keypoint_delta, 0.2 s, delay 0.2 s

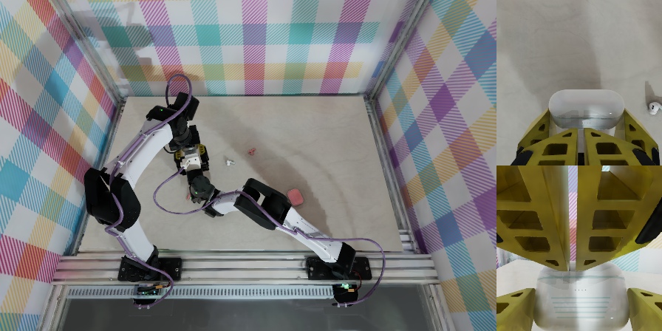R -220 812 542, -23 -20 95, 97 -2 24, 59. L -224 773 537, -9 93 37, 97 0 23, 3. Camera 942, -1 87 50, 100 1 0

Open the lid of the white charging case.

R500500500539499511460501491 L501521504498498505506498508
